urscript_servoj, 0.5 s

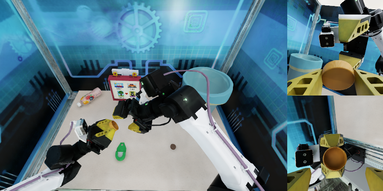R joints 42 97 124 -76 -32 62, 223 19 397, 5 78 -63, -9 -62 -78, 67. L joints -33 63 23 73 28 -36, 218 64 369, 37 -81 46, -92 -26 28, 38. Camera -42 -63 807, 69 3 -72, 2 -100 -1
servoj([0.7375, 1.6914, 2.1723, -1.3218, -0.5616, 1.0745]) # right
rq_move(70) # right
servoj([-0.5794, 1.1057, 0.4036, 1.2684, 0.4911, -0.6207]) # left
rq_move(150) # left

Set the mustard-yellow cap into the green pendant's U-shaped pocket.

servoj([0.7672, 1.7070, 2.1586, -1.2858, -0.5617, 1.0920]) # right
rq_move(255) # left
